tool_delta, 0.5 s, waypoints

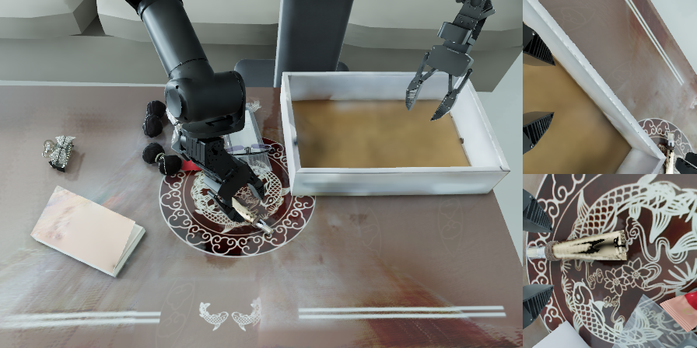R -2 805 423, 39 92 -8, 64 -21 74, 55. L 381 672 599, -30 81 -50, -76 11 64, 50. Camera 864, 3 84 54, 100 -3 0

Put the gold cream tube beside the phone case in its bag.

R514489535500501498499 L500500500500500500501
